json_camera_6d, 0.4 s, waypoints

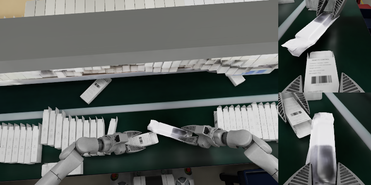R 221 210 1250, -62 5 78, 31 -90 31, 45. L 7 249 1272, 76 5 65, 24 90 -36, 70. Camera 1313, -2 -35 -94
{"right": {"position": [0.221, 0.210, 1.250], "rotation": [-0.719, -0.439, -0.539, 0.314, -0.897, 0.312], "gripper": 0.045}, "left": {"position": [0.007, 0.249, 1.272], "rotation": [0.600, -0.432, -0.674, 0.244, 0.900, -0.361], "gripper": 0.070}}

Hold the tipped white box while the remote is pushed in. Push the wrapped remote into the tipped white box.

{"right": {"position": [0.233, 0.242, 1.245], "rotation": [-0.753, -0.332, -0.567, 0.151, -0.927, 0.343], "gripper": 0.039}, "left": {"position": [0.009, 0.244, 1.274], "rotation": [0.622, -0.325, -0.713, 0.096, 0.935, -0.342], "gripper": 0.068}}
